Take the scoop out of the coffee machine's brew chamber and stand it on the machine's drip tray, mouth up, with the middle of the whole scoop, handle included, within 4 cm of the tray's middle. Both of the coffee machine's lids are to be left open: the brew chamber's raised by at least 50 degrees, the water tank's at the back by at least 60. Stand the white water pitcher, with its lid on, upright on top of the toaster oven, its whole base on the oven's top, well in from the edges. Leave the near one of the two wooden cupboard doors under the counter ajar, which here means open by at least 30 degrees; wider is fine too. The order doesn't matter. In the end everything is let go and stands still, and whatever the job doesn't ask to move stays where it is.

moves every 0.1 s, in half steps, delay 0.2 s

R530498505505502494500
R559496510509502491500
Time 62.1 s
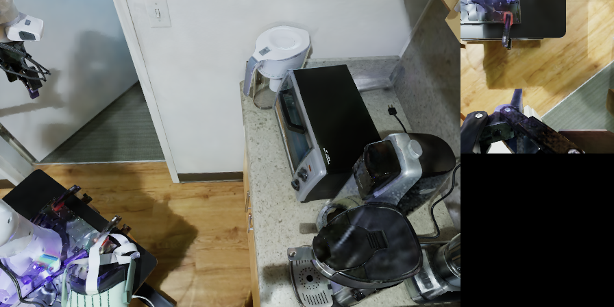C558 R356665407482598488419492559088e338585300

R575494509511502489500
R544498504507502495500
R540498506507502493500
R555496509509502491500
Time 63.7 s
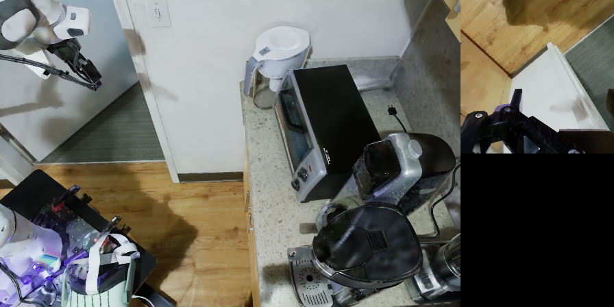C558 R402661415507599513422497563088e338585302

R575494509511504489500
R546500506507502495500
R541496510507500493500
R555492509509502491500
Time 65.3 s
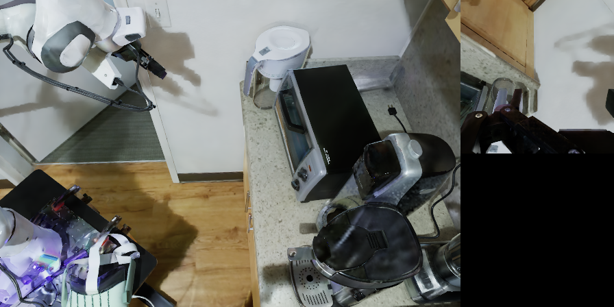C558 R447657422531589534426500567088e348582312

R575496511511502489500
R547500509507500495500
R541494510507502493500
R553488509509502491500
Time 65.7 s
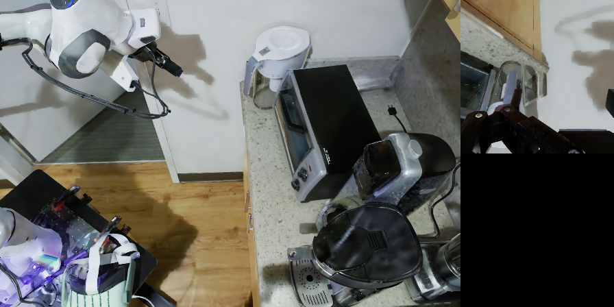C558 R458656424537584539427500568088e352582316

R575494511511504489500
R549500509507502495500
R543496510507500493500
R553488509511502491500
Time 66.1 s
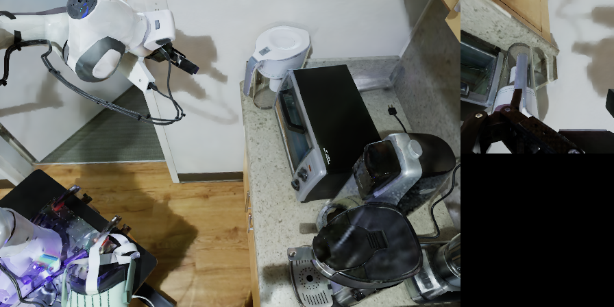C558 R470655425543579543429501570088e357582321

R571494511511502489500
R545502510507502493500
R531494511507502495500
R532492505505500494500
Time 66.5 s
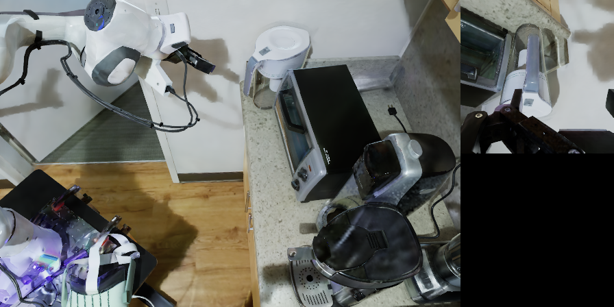C558 R481654427549573548430501571088e362583325

R538496504505500494500
R529500507
R520498506504500496500
R518496504
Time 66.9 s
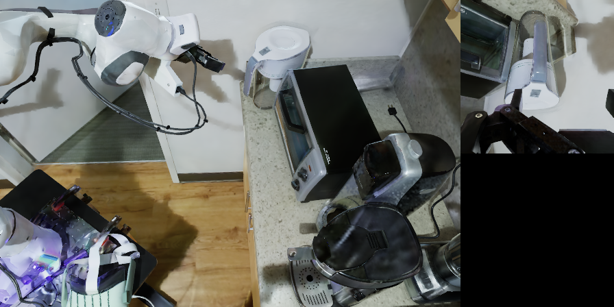C558 R487653428552570550430501571088e365584329

R516498502502502496500
R516498504
R516498502502502498500
R518498502504500498500
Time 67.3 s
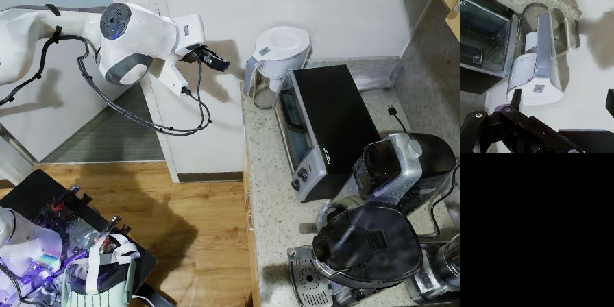C558 R490652429553568550431501572088e367584331

R512498501
R504500502
hold
hold
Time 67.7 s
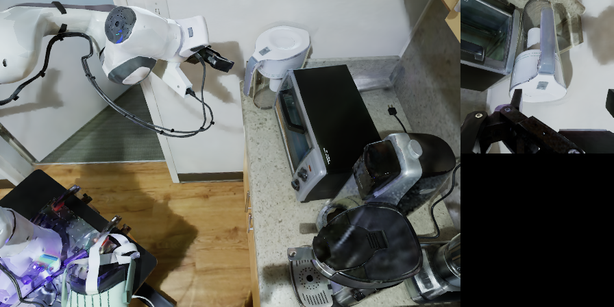C558 R492652429554567552430500572088e367584332

hold
hold
R519518494507504515487
R535538489513506529487
R549544491515502534478
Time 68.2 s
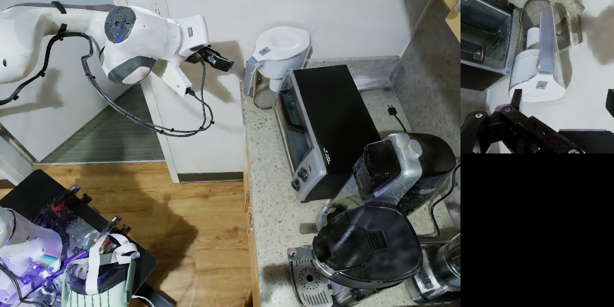C558 R492654428552568552432496573085e369585333

R547540494517502534488
R541540496517502534476
R541542494515502534486
R539542496515504534475
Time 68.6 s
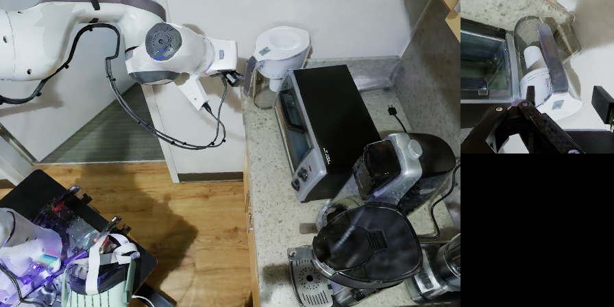C558 R503665425533573559441468574057e379590339

R534540499517504534485
R528538503519504532478
R524534504521506530486
R518530506523508528486
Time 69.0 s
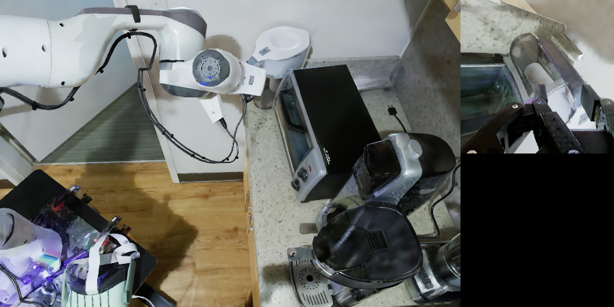C558 R509673424519573566453448571037e388595342

R513524507524508526493
R509524509526508527491
R509524509526508527495
R507526511526508527490
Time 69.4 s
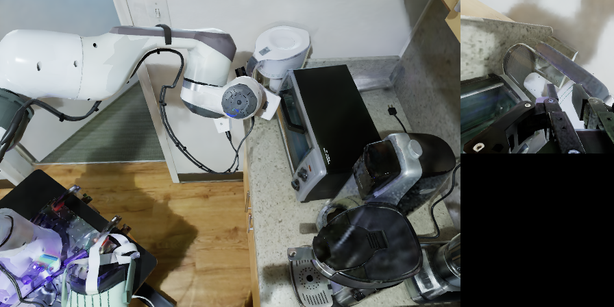C558 R512680425510564577471428563023e397601343

R507524511526508527495
R505522513526510525491
R505522511526510525500
R503520510526508527492
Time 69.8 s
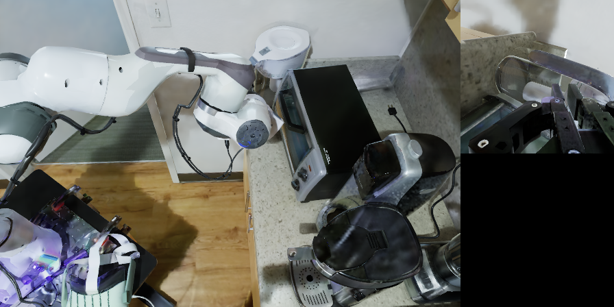C558 R513687426504548588494413548010e405607342

R505520509526508527495
R507522509526508527493
R505522511526508527500
R505524511521502530500
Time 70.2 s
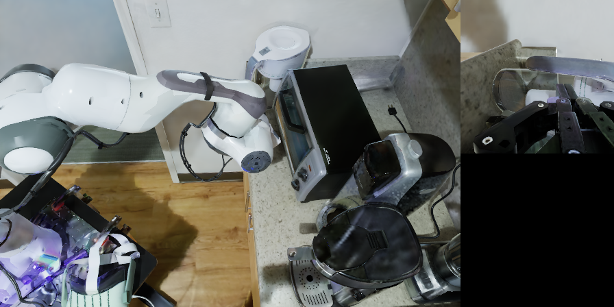C558 R514692428502534594513407534002e410613341

R505526511519496532500
R509526511517494532500
R509526509517496532500
R505512507510498517500
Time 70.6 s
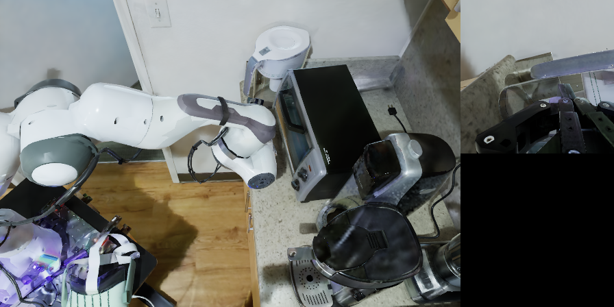C558 R514699429495521598536409521000e417621340

R505506507511498515500
R503506508510496519500
R504516504512496519500
R506510501509498511500
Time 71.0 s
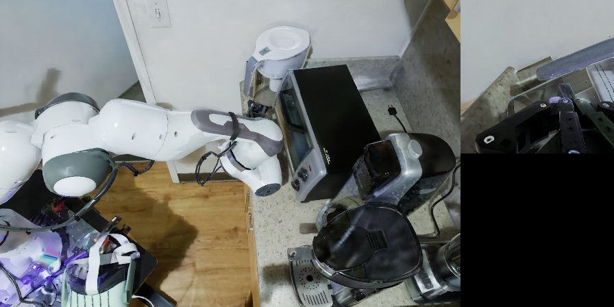C558 R515702431490512599550415516000e422630340

R504498502507500509500
R503500506507498513500
R504512504509498515500
R506514503511498515500
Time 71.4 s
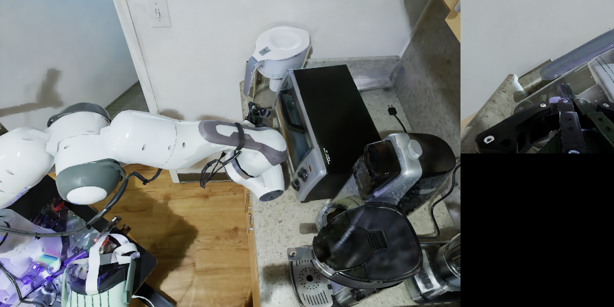C558 R515704431488507599558419512000e425637339

R504502502507498511500
R504496504
R502494502
hold
